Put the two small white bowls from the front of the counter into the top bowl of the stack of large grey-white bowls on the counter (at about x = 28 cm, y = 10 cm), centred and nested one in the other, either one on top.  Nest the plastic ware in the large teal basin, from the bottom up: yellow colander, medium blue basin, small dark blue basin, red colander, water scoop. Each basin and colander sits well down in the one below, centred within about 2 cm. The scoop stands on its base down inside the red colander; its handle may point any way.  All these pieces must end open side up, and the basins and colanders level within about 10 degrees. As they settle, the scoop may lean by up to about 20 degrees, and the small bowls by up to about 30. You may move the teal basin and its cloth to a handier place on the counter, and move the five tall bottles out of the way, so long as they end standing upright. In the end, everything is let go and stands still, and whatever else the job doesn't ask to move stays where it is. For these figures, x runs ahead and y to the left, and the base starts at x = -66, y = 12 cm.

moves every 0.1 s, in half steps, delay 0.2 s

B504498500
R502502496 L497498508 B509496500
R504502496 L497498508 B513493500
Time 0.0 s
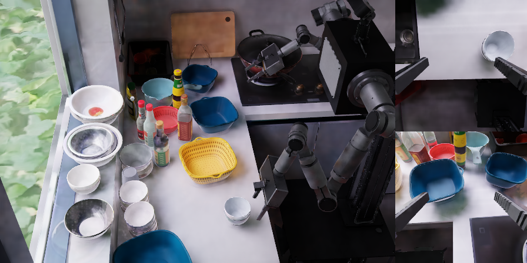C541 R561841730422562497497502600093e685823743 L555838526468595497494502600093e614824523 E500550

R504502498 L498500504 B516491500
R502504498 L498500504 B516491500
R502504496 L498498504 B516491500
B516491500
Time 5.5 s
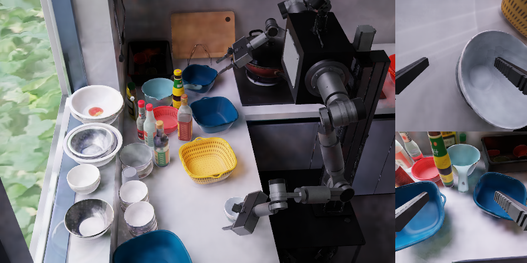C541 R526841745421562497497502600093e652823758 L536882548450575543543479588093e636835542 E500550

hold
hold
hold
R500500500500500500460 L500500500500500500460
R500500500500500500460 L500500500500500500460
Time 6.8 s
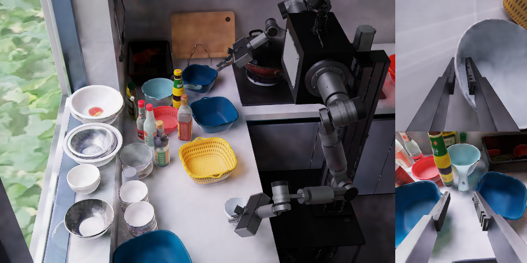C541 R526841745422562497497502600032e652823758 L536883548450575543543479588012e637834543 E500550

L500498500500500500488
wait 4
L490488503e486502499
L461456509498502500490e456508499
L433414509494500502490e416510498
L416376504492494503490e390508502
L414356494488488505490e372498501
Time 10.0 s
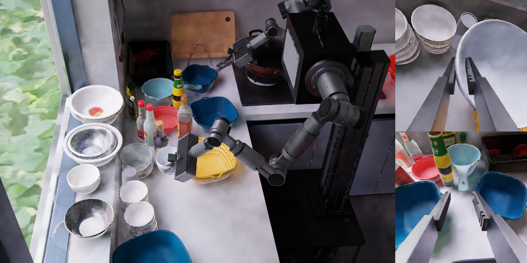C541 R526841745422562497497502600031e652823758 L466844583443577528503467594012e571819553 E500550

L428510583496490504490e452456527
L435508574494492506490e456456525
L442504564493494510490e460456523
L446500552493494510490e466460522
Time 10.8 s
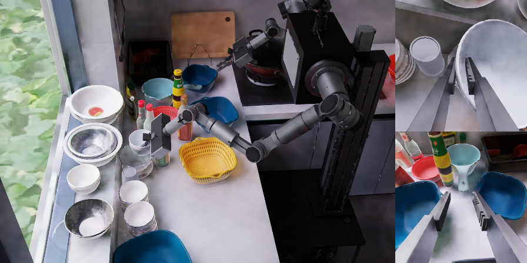C541 R527841745422562497497502600031e652823758 L442848609434574516495475597012e555804562 E500550

L485496507e491486507
L494496504e498494504
hold
hold
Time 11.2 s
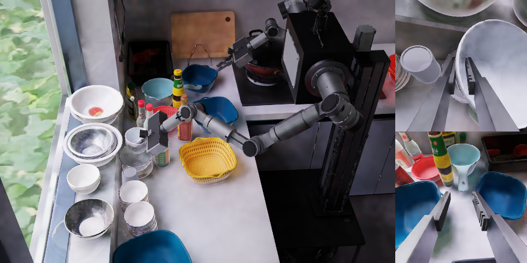C541 R527841745422562497497502600031e652823758 L439847611432572513495477597012e553801564 E500550

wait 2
L498502500e500498502
L490514499e497492510
L484530499498498496490e493484522
L484540499498498494490e490476529
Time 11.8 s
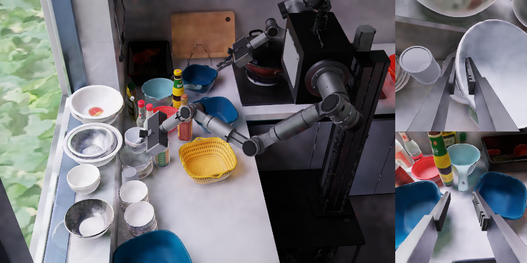C541 R527841745422562497497502600031e652823758 L438849610431572513495477597012e552799565 E500550

L486544501498500494490e490474529
L494548502498500494490e492474532
L500544504500500494490e494476528
L504536504500500494490e494478524
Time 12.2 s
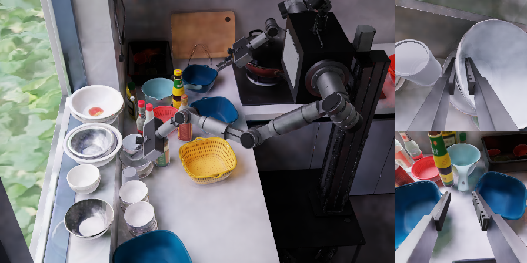C541 R527841745422562497497502600031e652823758 L436859610435575512492478597012e551795571 E500550

L504522504e497486516
L502506504e500494506
hold
hold
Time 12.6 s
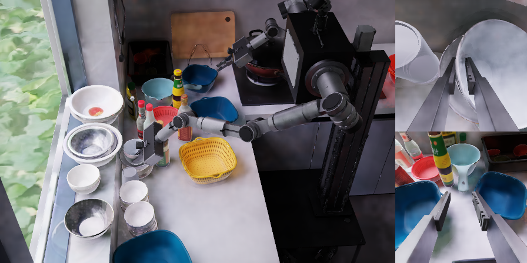C541 R527841745422562497497502600031e652823758 L436864611437577512492478597012e550792574 E500550

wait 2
L500500500500500500516
L500500500500502500516
L500500500500502500510
hold
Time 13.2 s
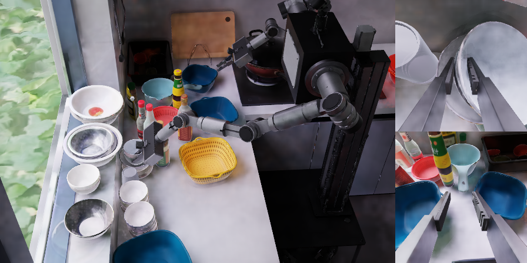C541 R527841745422562497497502600031e652823758 L436863611437576512493478597027e550792574 E500550

hold
hold
L500488496
L500476494
L501474492
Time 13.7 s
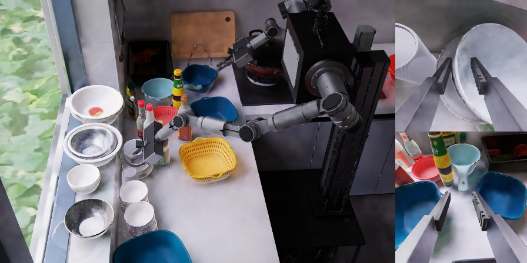C541 R527841745422562497497502600031e652823758 L436862612437576513493478597027e550793574 E500550

L501476492
L500476494
L500474494
L500474494
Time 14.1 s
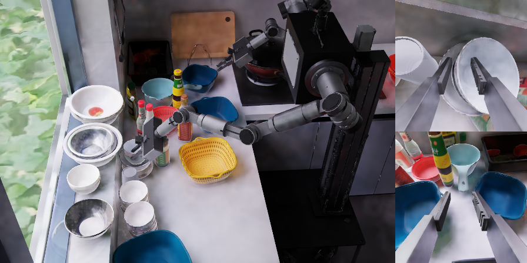C541 R527841745422562497497502600031e652823758 L436856611436576513493477597027e550794572 E500550

L501474492
L500484494
L500496498
hold
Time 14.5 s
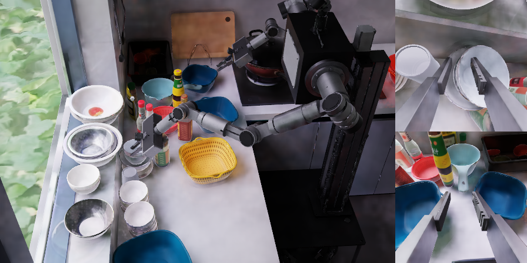C541 R527841745422562497497502600031e652823758 L436851610436576513493477597027e550794570 E500550

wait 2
L503498492500496498500e500500500
L504496472504490496500e504508494
L508496442509480493500e509520485
L516494407513470491500e515530479
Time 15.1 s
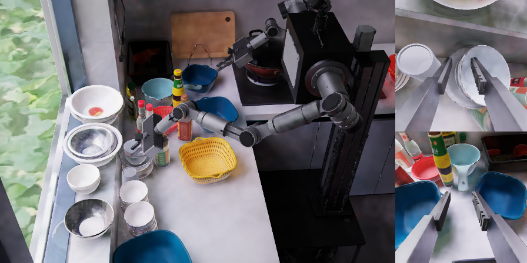C541 R527841745422562497497502600031e652823758 L436850608437577513490476596027e551796569 E500550

L527494371515460489500e522540473
L541500334515450485500e526542470
L561500304515444485500e530544468
L588506281517436485500e536548466
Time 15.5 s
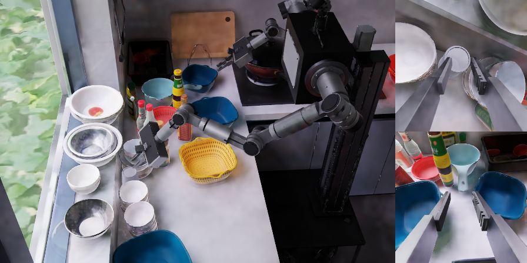C541 R527841746422562497497502600031e652823758 L444849575443582501455467583027e556804563 E500550

L619512271517430483500e538546466
L647514275515430481500e538540468
L670516295513430483500e540538473
L682516323511432485500e540536477
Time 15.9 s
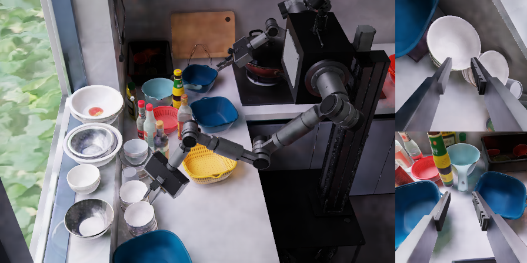C541 R527841746422562497497502600031e652823758 L466850531456589487420467550027e563812557 E500550

L677514361511438485500e535528478
L655508398509448489500e527522482
L621504432507462492500e523516487
L572504465504478494500e512508493
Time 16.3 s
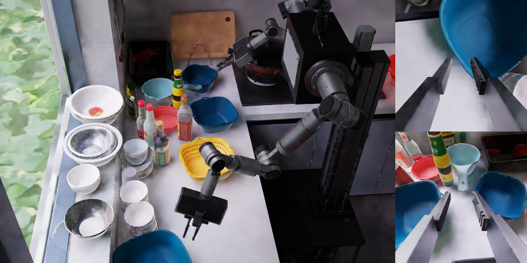C541 R527841745422562497497502600031e652823758 L504853499474594477403474504027e569818553 E500550

L525502488502492498500e504502496
L504500498
hold
hold
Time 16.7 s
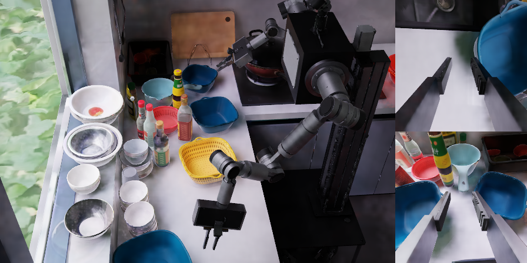C541 R526841745422562497497502600031e651823759 L513853494478595477403476494027e572820551 E500550

hold
R495494492498496502500e493502510
R478482464492488505500e472508534
R463468431485478507500e444512564
R460458411482468507500e418510591
R468456408480462505500e405496608
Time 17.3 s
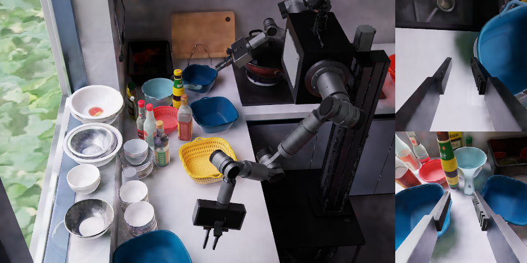C541 R522838737420559486488508599031e645823767 L513853494478595477403476494027e572820551 E500550

R481460421482462497500e394476617
R494468443489468489500e390456619
R500478474493474484500e400436614
R504484502497482480500e421420601
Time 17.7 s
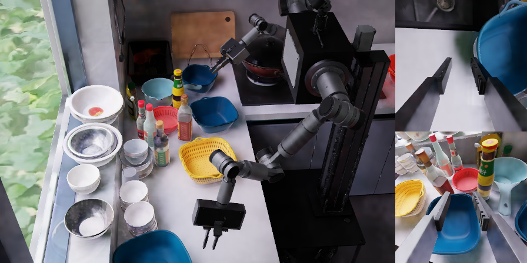C541 R519830719430557457463523590031e625819789 L513853494478595477403476494027e572820551 E500550

R506484524499492480500e440414584
R504484536501498482500e464420566
R502488536501502484500e477436547
R500490524501502492500e490460525
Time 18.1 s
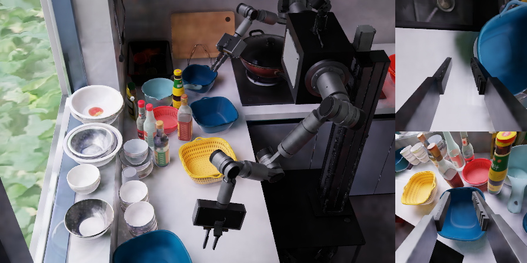C541 R520827723444567450460531586031e610804808 L513853494478595477403476494027e572820551 E500550

R499496510e497486508
hold
hold
hold
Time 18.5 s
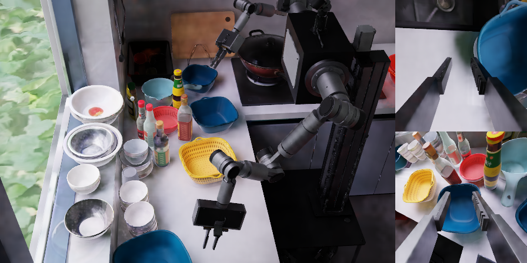C541 R520826725446568451462532587031e608799811 L513853494478595477403476494027e572820551 E500550

hold
R500504494498502498500e492508495
R499514480493504489500e479526485
R499528458487508481500e458546467
R498536432484508475500e439560450
R502540406482506469500e416566432
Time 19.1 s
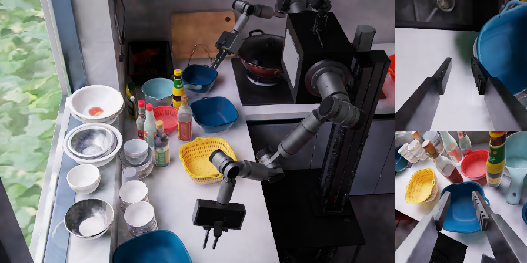C541 R520830721450570449468540586031e603804807 L513853494478595477403476494027e572820551 E500550

R507536386486506465500e397562417
R514530373492502465500e380548402
R521524367500498468500e373530390
R524514375510496473500e369510381
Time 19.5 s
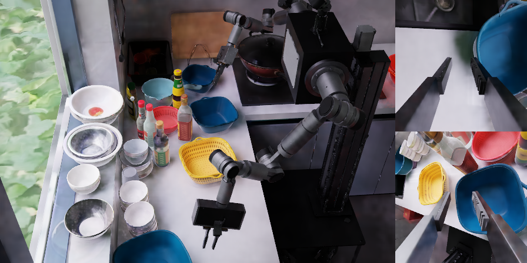C541 R523839694469577444487555583031e580815787 L513853494478595477403476494027e572820552 E500550

R525506391519496479500e375488382
R522502413523498487500e389470387
R514498435524500496500e410460400
R509494454526502502500e429458413
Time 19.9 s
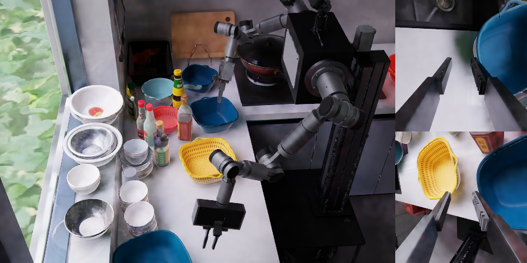C541 R527842675481586453494546588031e559815767 L513853494478595477403476494027e572820552 E500550

R504492472520502503500e450464433
R501494486512500503500e474478464
R500498494e491490485
hold
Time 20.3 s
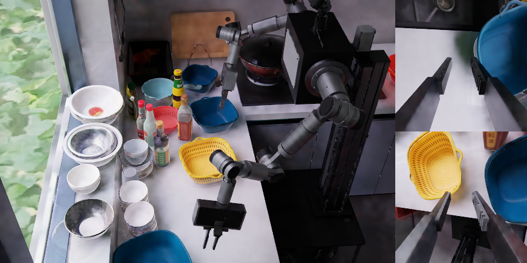C541 R529841668480592467494532594031e547808752 L513853494478595477403476494027e572820551 E500550

hold
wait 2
R495514492498504500500e506508494
R484550469498514498500e521528479
R479594451502522498500e537546458
